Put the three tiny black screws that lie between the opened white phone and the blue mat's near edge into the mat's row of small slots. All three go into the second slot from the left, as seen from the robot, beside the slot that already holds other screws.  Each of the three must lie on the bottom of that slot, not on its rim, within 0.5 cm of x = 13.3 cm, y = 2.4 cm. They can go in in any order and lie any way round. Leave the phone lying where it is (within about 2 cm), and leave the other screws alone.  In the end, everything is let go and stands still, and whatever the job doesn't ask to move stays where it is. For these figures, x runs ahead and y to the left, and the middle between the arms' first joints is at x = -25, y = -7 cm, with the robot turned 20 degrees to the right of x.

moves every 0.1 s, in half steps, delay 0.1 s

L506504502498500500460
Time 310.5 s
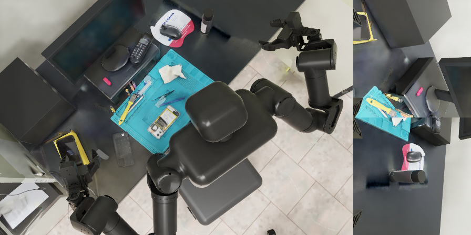C579 R582805405431559542553502585095e635807312 L401804278479559578597503524095e477795188

L512506502496502500460
L528514507492504500460
L538522510488506500460
L555532514484508499460
L567540519480510499464
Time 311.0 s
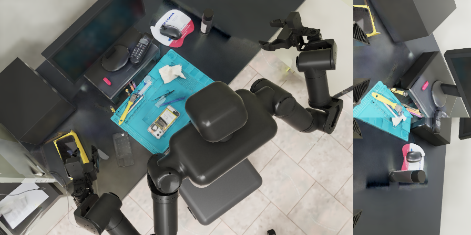C579 R582805405431559542553502585095e635807312 L407807280482563575598504521043e477794187

L581546521476512499477
L587548524474512499490
L589548526472514501500e462472492
L589546526472516501500e432456493
L587546520470516501500
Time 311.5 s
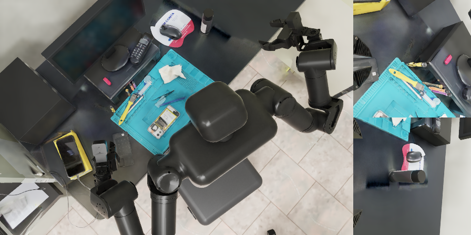C579 R582805405431559542553502585095e635807312 L428818286489578561599506510014e472788186

L583546519468516501500
L579540525470518503500e345374534
L593550522462518500500e329332559
L613562521456520496500e311346611
L621570519454518494500e305396668
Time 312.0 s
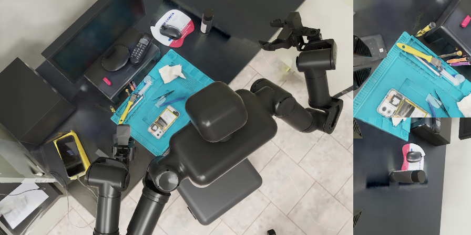C579 R582805405431559542553502585095e635807312 L445827292493589544599510496014e444773195

L627574517454518492500e325452709
L626574513454518494500e361500731
L608564508462516496500e413524713
L592552512470514495500
L570540511476512497500
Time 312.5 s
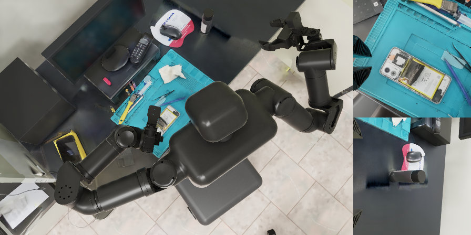C579 R582805405431559542553502585095e635807312 L470841298499599515598504481014e412764238

L558534512480510499500
L546526510484506499500
L536522507488506500500e509494584
L522516505494504500500e506482556
L510508504
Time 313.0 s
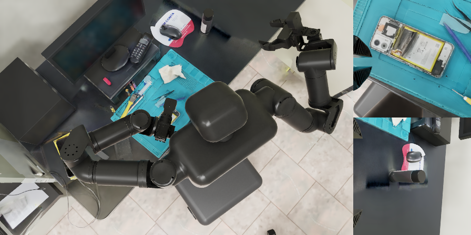C579 R582805405431559542553502585095e635807312 L483848300501600501596499474014e411768265

L504504502
hold
hold
hold
L502502502498492502500
L506502504498484502500
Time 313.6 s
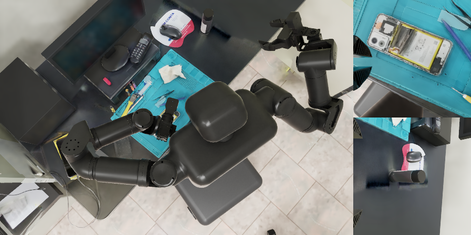C579 R582805405431559542553502585095e635807312 L484849301500600500597500474014e412766269

L514504509500468500500
L520506511500456498500e502496508
L527508515498446498500e505498520
L529510521498440500500
L537514524498436500500
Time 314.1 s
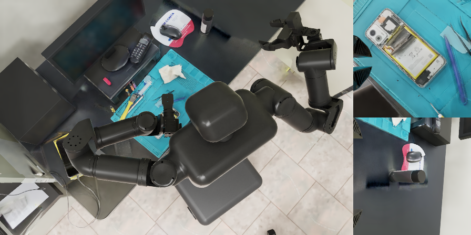C579 R582805405431559542553502585095e635807312 L488850305500600501599500512014e413768272

L545516526498434498500e526540561
L545520524500436498500e533536571
L535524519500438500500
L528528507498448500500
L524530503496456498500e536532547
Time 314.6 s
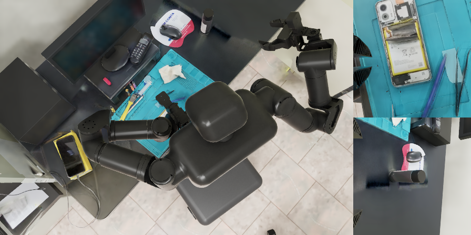C579 R582805405431559542553502585095e635807312 L497855313499600501576499565014e419778285

L514526499496472498500e524506541
L502520502500484500500
L498514500500492502500
L500512498e507484520
L502506498e503480518
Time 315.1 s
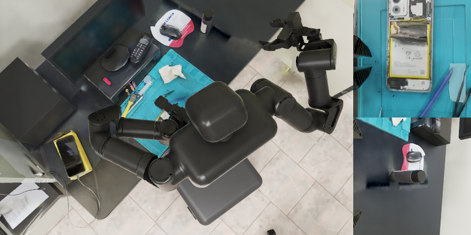C579 R582805405431559542553502585095e635807312 L499860313500600500562500579014e424783292

L496498502
L500498500
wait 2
L498504502
L498508502
L498514500
L500518500e504486512
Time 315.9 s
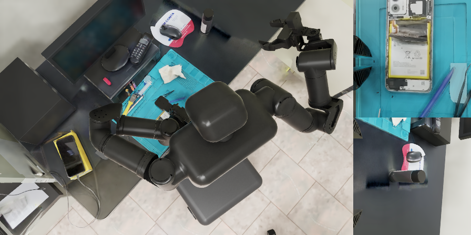C579 R582805405431559542553502585095e635807312 L499862314500600500562500579014e425780294

L500516498e505484516
L496510504
L498506502
L500504500
L502502498500502498495
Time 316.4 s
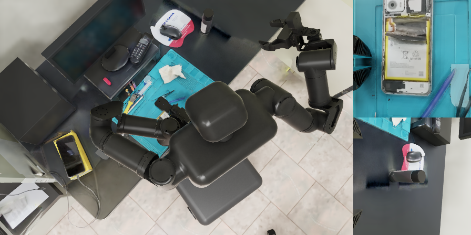C579 R582805405431559542553502585095e635807312 L499864314500600500562500579014e426779296

L500502500500500500495e502492504
L500502498500500500495e502492506
L500500500500500500495
L500500500500500500495
L500500498500500500495
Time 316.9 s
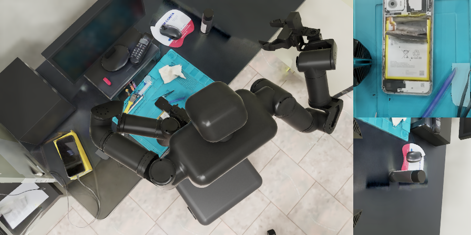C579 R582805405431559542553502585095e635807312 L499865314500600500562500579004e426778297

hold
hold
hold
L500500500500500500508
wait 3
L500490500
L500478500
L490450504
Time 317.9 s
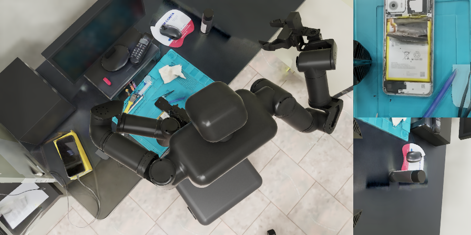C579 R582805405431559542553502585095e635807312 L499864313500600500562500578002e425777295

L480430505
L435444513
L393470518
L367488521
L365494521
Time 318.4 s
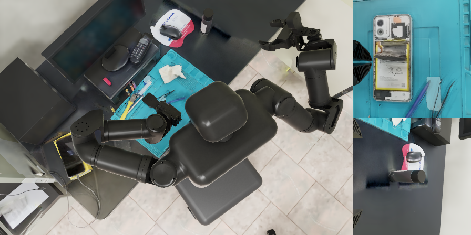C579 R582805405431559542553502585095e635807312 L484853314501600499563500578002e415766279

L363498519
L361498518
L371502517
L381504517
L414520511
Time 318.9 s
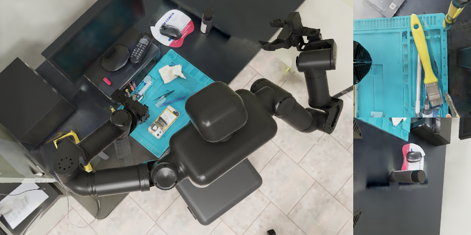C579 R582805405431559542553502585095e635807312 L452853318501600500563500578000e410758252

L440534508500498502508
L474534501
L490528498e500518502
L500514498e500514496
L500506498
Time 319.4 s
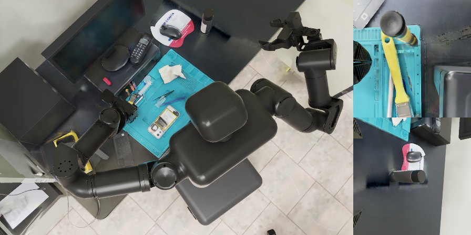C579 R582805405431559542553502585095e635807312 L442860320500600500562500578000e410759250

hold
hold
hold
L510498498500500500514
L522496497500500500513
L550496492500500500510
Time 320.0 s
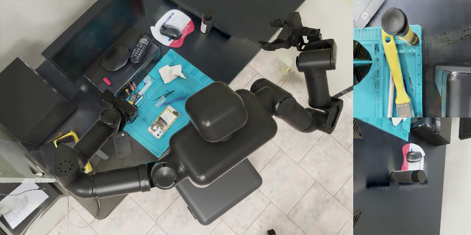C579 R582805405431559542553502585095e635807312 L443860319500600500562500579006e410760250

L573496489
L580500489
L572504491
L550506492
L532504493
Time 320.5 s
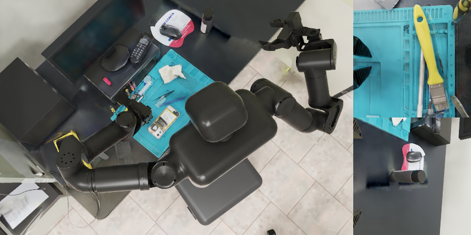C579 R582805405431559542553502585095e635807312 L458860317500600500561500579012e410762256

L514502497
L506502498
hold
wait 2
L500500500500510500500
L498500500500518500500
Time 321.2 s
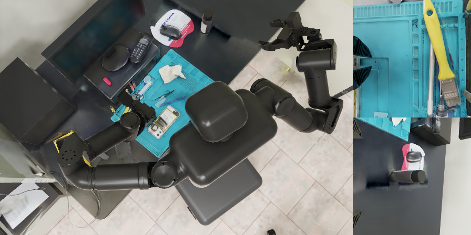C579 R582805405431559542553502585095e635807312 L461860317500600500563500578012e410763258

L496500502500534500500
L494500502502548500500
L488500504502562500500
L486502501500570500500
L484500503500576502500
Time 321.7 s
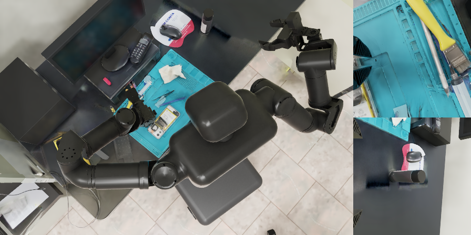C579 R582805405431559542553502585095e635807312 L461861316501600500589499545012e410759260

L486500501500578502500
L488500502500578502500
L488500502500574502500
L490498504500564500500
L494498504500556500500
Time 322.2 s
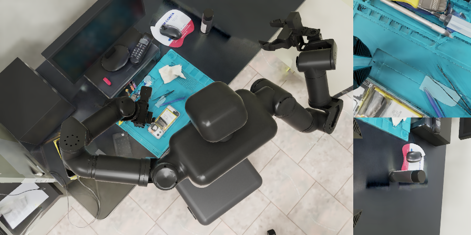C579 R582805405431559542553502585095e635807312 L459862316500600500598500478012e412754270

L496498502500540500500
L500496500500526500500
L500498500500514500500
hold
hold
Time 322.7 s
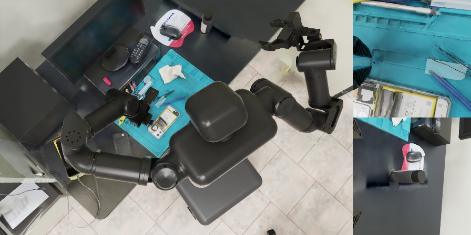C579 R582805405431559542553502585095e635807312 L458861316500600500588500453012e413753274

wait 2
L502502498
L504506500
L502512500
L502516500
L500514500
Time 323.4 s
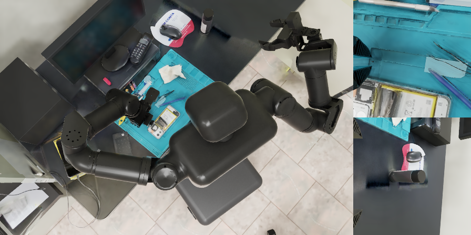C579 R582805405431559542553502585095e635807312 L458863316500600500588500452012e413753274

L500512500
L500508502
L500506500
L500504500500498500495
L500502500500498500495
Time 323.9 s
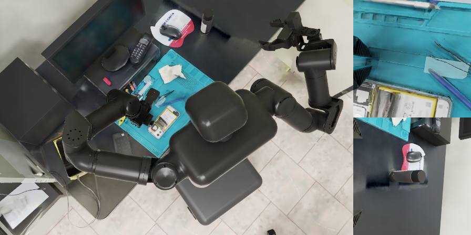C579 R582805405431559542553502585095e635807312 L458864316500600500588500452011e413755275

L498502500500500500495
L498502500500500500495
L500502498500498500495
hold
hold
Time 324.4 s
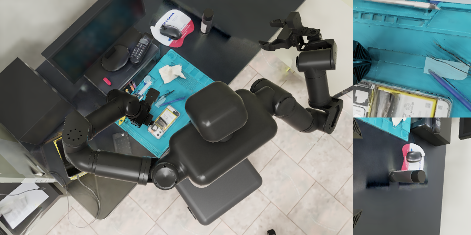C579 R582805405431559542553502585095e635807312 L458865316500600500588500453001e413754275

hold
L500500500500500500508
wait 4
L500498500
L500494500
L500486500500496500500
L500480500500492500500
L494472506502476502500
L490466508502464502500
L474472511502450500500
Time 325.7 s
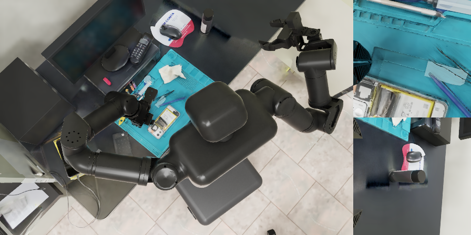C579 R582805405431559542553502585095e635807312 L458861315500600499593500464001e412753272

L459478514502440500500
L449488514502430502500
L451492514502426502500
L456498510500426500500
L460500510500426500500
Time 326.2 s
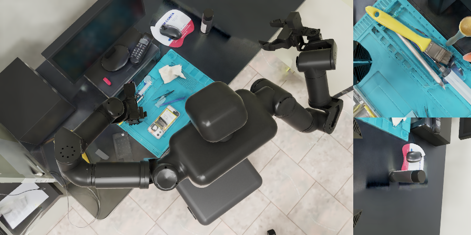C579 R582805405431559542553502585095e635807312 L449857318500600500598500522001e410753260

L468502509502430500500
L476504505500436500500
L486508503500446500500
L492510504500456500500
L500506502500472500500
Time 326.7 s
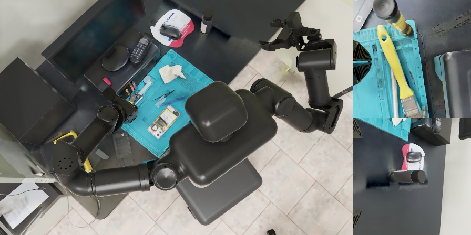C579 R582805405431559542553502585095e635807312 L441859320500600500570500572001e410757252

L500502502502486500500
hold
L500498504
L502496504
L502496504
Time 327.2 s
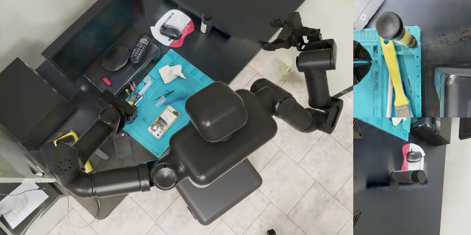C579 R582805405431559542553502585095e635807312 L441860319500600500562500578001e410758250

L500496504
hold
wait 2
L500504502
L500508502
L498514500
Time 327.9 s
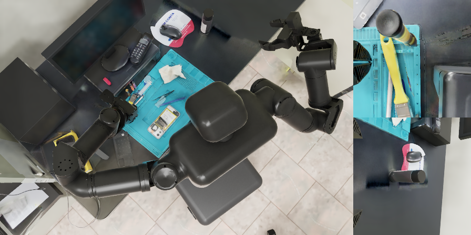C579 R582805405431559542553502585095e635807312 L441860320500600501562500578001e410758251

L500516500
L500514498
L500510498
L500506498498500500514
L502504498498500500512
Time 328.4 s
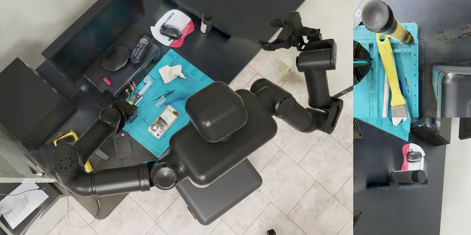C579 R582805405431559542553502585095e635807312 L441862320500600501562500578002e410759252

L500504498498500500509
L500504498
hold
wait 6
L500490500
L500478500
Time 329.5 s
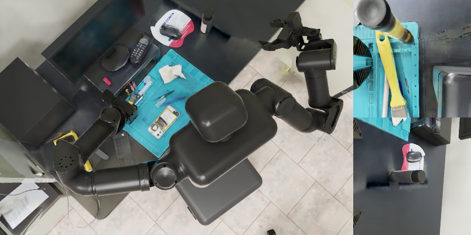C579 R582805405431559542553502585095e635807312 L441863320500600499562500578012e410759252

L512456502
L524438505
L564452511
L598472514
L626490507
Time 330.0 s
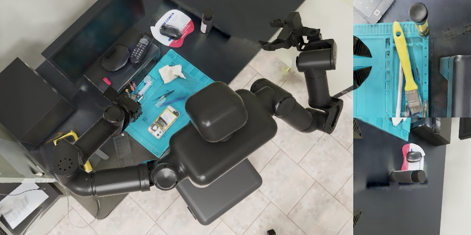C579 R582805405431559542553502585095e635807312 L450853321499600500561501579012e410757254

L628498507e508530590
L630500505e518544603
L632500505
L630498505
L628498505
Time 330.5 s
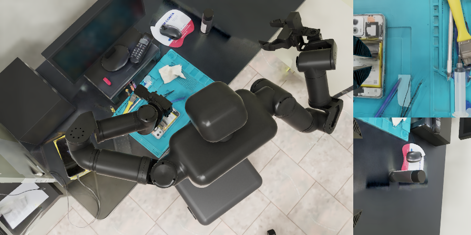C579 R582805405431559542553502585095e635807312 L481853324499600500561501579012e415764280

L616504505
L604510504e572554591
L566528505e554548554
L542542502
L514538501
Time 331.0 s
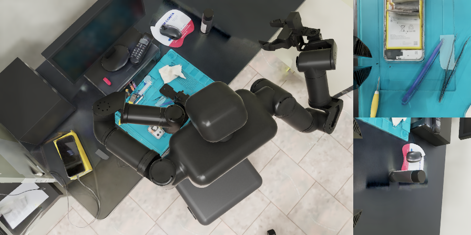C579 R582805405431559542553502585095e635807312 L504856325500600500562500578012e430775302

L504526498
L498512500
hold
hold
hold
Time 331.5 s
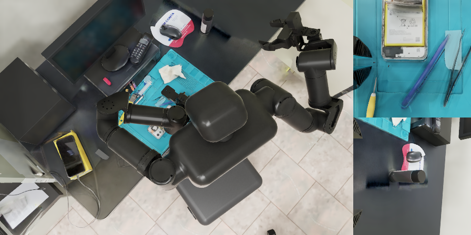C579 R582805405431559542553502585095e635807312 L505861325500600499562501578012e432778304

L502504502
L502506500
L502514500
L500518500
L500516498
L500512498
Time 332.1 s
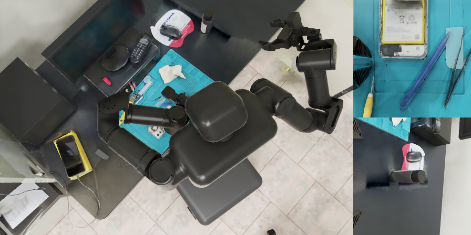C579 R582805405431559542553502585095e635807312 L506863325500600500562500578012e432779304

L500506500
L500504500
L500502500500500500495
L500502500500500500495
L500502498500500500495
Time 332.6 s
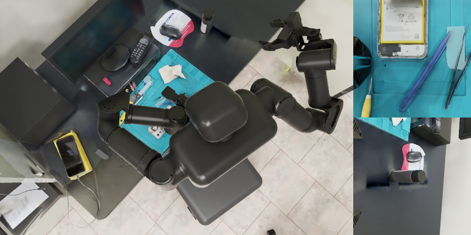C579 R582805405431559542553502585095e635807312 L506865325500600500562500578009e432780304

L500502498500500500495
L500502498500500500495
hold
hold
hold
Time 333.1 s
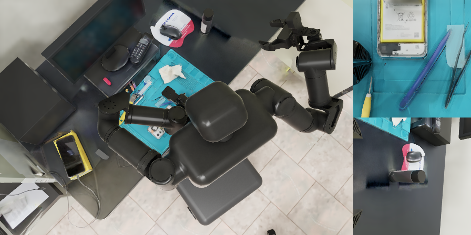C579 R582805405431559542553502585095e635807312 L506865325500600501562499578001e432780304

hold
L498500498500500500508
L498500498
L500502498
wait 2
L498490498
L498480498
L494452502
L490430508
L446440508
L404460506
